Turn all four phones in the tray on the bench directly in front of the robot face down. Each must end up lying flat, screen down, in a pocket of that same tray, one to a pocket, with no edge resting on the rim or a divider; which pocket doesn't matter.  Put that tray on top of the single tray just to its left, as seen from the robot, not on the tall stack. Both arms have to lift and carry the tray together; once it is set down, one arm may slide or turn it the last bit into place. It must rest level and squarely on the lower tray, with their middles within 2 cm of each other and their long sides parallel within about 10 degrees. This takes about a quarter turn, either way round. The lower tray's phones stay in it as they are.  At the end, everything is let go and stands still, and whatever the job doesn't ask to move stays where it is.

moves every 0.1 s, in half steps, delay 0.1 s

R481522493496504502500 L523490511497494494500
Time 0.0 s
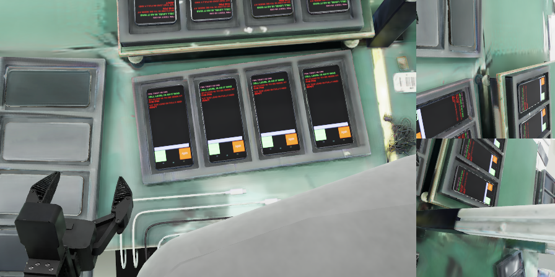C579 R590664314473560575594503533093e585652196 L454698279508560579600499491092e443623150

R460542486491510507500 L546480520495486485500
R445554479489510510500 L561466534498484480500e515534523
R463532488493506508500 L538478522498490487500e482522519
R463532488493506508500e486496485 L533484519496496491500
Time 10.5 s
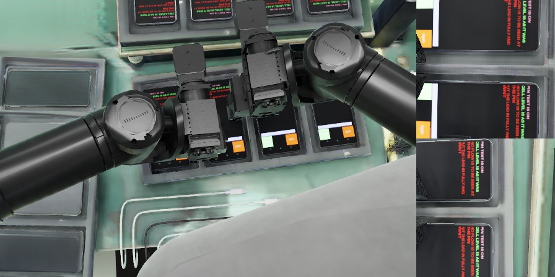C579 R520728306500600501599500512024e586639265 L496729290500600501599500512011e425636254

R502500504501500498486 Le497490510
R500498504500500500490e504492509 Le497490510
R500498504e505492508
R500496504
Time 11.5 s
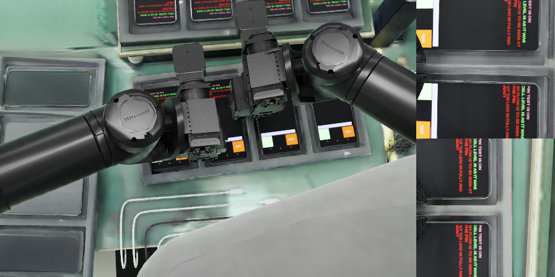C579 R520729307500600501599500512011e586639265 L496729290500600501599500512011e425635255

R502508501
R500506500 Le497488512
R500504500501500498506e506490510 Le496486514
R502502501501500498506e507488511
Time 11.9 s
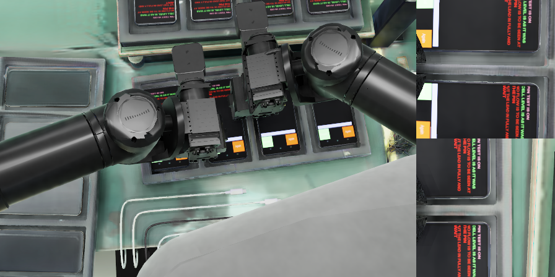C579 R520730307500600501599500511012e585639266 L496729290500600501599500512011e424634256

R502500501500498500512
R500502500500500500510
R502502501500500500513
R503502502500500500509
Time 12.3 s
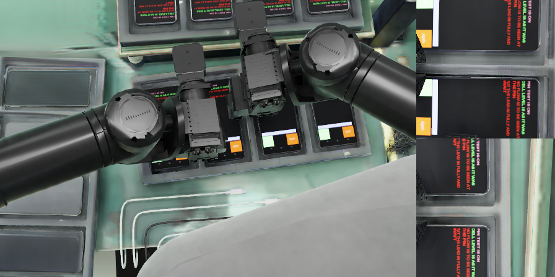C579 R519730307500600502599500512023e586637267 L496729290500600501599500512011e424633257

R503502502500500500511
R502502501500500500508 Le497488512
R502500501500500500507 Le497486512
R502500501500500500506e505488512
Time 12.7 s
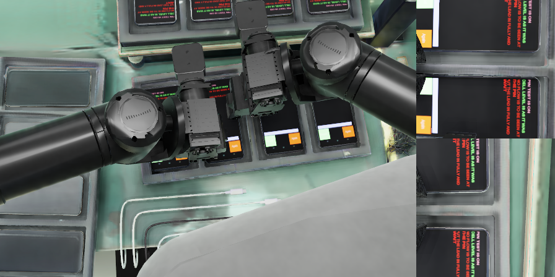C579 R519730308500600502599500512028e586637267 L496729290500600501599500512011e424632258

R500492500e506486513
R500486500
R501476494500500500513
R504472489501500498510
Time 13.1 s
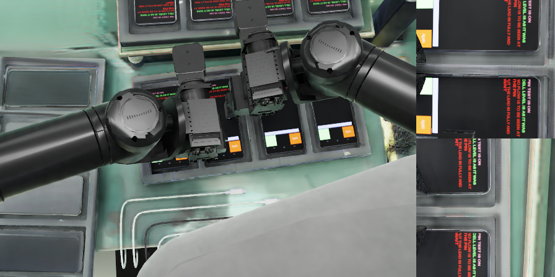C579 R519728307500600502599500512035e588636268 L496729290500600501599500512011e424632258

R527480474501500494525
R546494462500500488521 Le498490511
R542502469499500490515 Le500488512
R530500473500500493506e530486501
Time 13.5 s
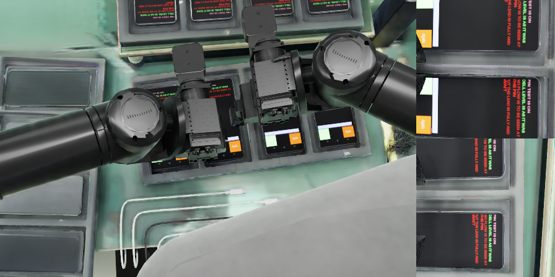C579 R526724302506600503599494512060e593636265 L496729290500600501599500512011e424631259

R532500473501502491500e530484504
R535500476501500491500
R526500480500498493500
R521500484
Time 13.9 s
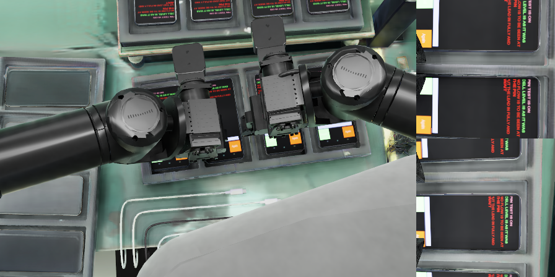C579 R532724299511599504599489512061e597635265 L496729290500600501599500512011e424630260

R513510487
R507516492e505484515
R504516493e502482520 Le499490509
R509510501 Le500488512
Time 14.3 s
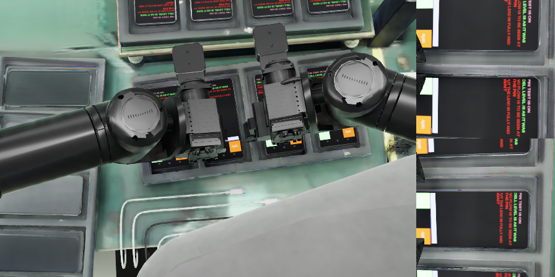C579 R532725297511599503599489512061e599634265 L496729290500600501599500512011e424630260

R509512501
R505514499
R504512498
R502508497e499488513
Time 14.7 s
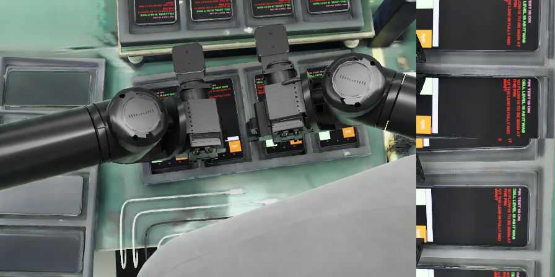C579 R533727297511599503599488512061e598633266 L496729290500600501599500512011e424629261

R502506497e502486513
R505502499
R505500499
R505502499
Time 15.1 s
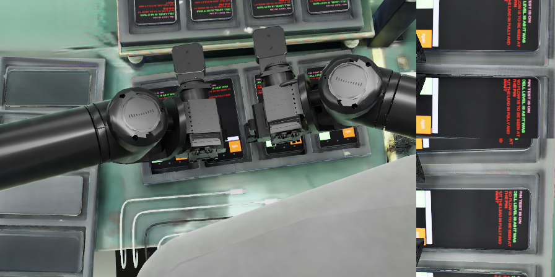C579 R533728297511599504599488513061e598632268 L496729290500600501599500512011e424629261

R505502499
hold
hold
hold
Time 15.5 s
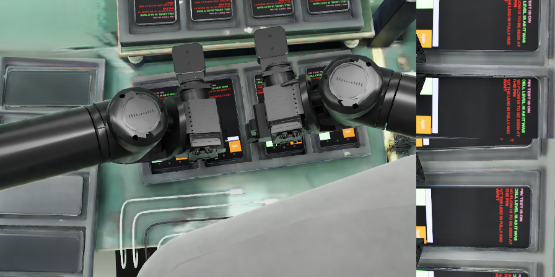C579 R533728297512599503599488512061e598632268 L496729290500600501599500512011e424629261

hold
R500502500
R500506500
R502508501
R502510501
R504506500
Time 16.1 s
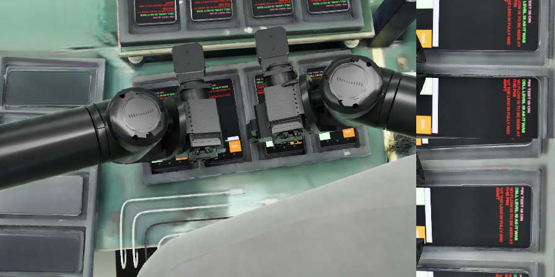C579 R533729297512599503599488512061e598631268 L496729290500600501599500512011e424629261

R504504500e503488511
R504504500e502486513
R508504502
R504504500
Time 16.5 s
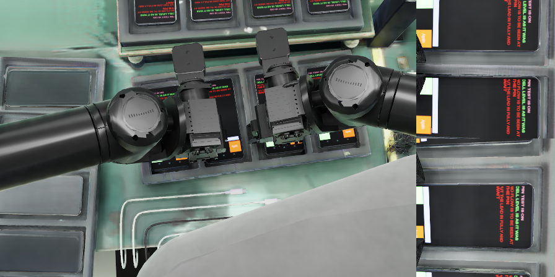C579 R534730297511599503599488512062e599630269 L496729290500600501599500512011e424629261

R504506500
R509506501 L496500500e498490508
R515504502 L493500500e496488507
R519502504 L491500499
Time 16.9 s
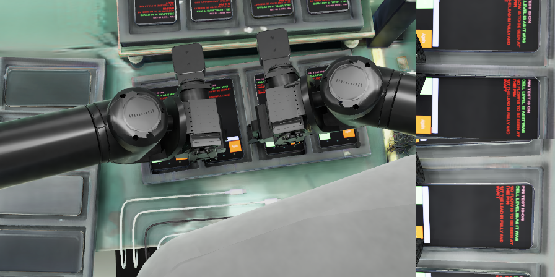C579 R534731297511599503599489512062e599630269 L496729290500600501599500512011e424628262

R521500503e509486508 L489500498
R521498503e508484510 L489500498
R519498504 L491500499
R519498504 L488500500
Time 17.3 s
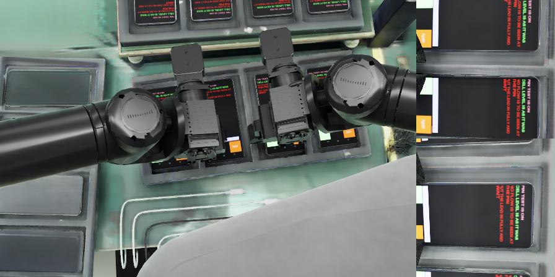C579 R534730297509600503599490513063e600628270 L496729290501600501599498512011e423627262

R519496504 L488500500
R519494504501502494500 L488500500
R519494504501502494500 L488500500
R519494504 L488502500
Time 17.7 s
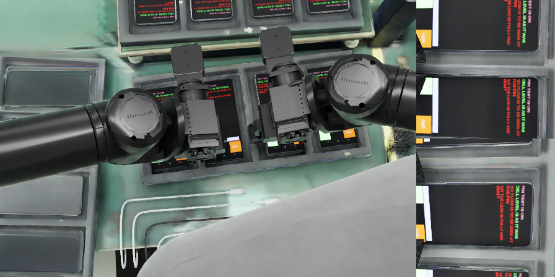C579 R534729297510599503599490513063e600627271 L496729290501600501599498512011e423627262

R519494504e509484508 L488502500
R519492504e510482511 L488500500
R520492505 L490500501
R520492505 L491502499
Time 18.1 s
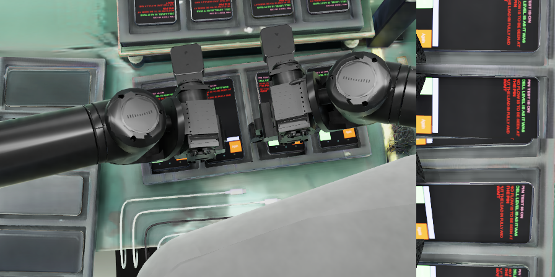C579 R534726297510599503599490512063e601625272 L496729290502600501599498512011e423627262

R520492505 L491502499
R520492505 L491500499e499490506
R520494505 L491500499e498490508
R520496505 L491500499
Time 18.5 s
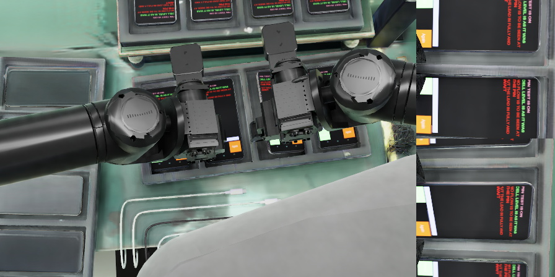C579 R535724297510599503599490513063e602624272 L496728290501600501599498512011e423627262

R520496505e508482510 L491502499
R521500501e508482510 L492502498
R522504499 L494502499
R519508495 L494502499
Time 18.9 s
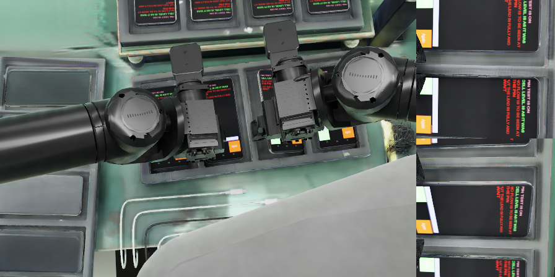C579 R535723297510599503599490512064e603622274 L496728290501600502599498512011e423626263

R519508491 L492502498
R518510490 L494500499
R517512487 L494500499
R516512484 L493500500
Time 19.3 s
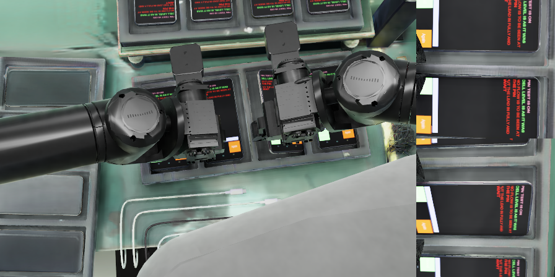C579 R535723297510599504599490512064e603622273 L496729290501600501599499512011e423626263

R516512481e503494502 L493500500
R516512481e502492504 L495500501
R517512482 L495500501
R516512481 L495500501
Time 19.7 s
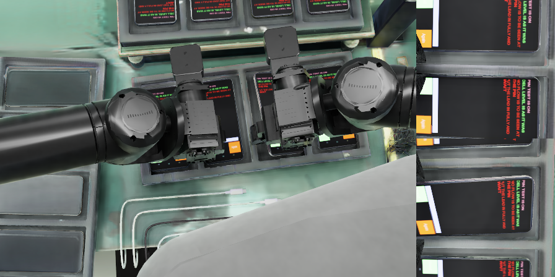C579 R535724295510599505599490511064e603622274 L496729290501600501599499512011e423626263

R514514480 L495500501
R517516480 L496500502
R517516480 L496500502
R518516481 L495500501
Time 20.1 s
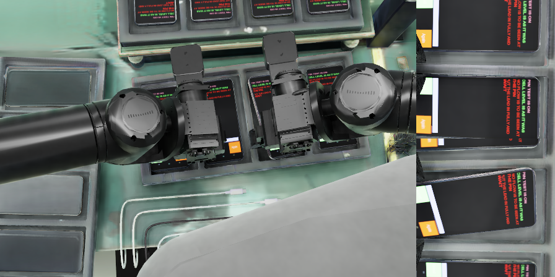C579 R534724294510599505599490511064e603622274 L496729290501600501599499512011e423626263

R518516481e501496503 L495500501
R518518481e501494503 L495500501
R519518483 L496500502
R519518483 L497500501
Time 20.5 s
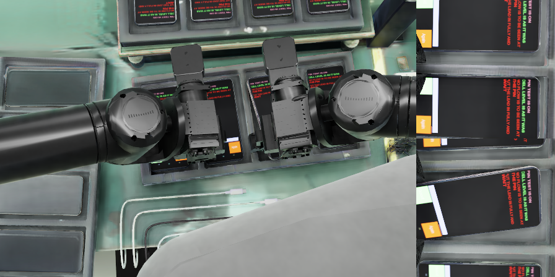C579 R534726292510599504599490512064e603622274 L496729290501600501599499512011e423626263

R517518487 L497500501
R516512496 L496500502
R514506504 L496500502
R513496513500500493492 L497500501
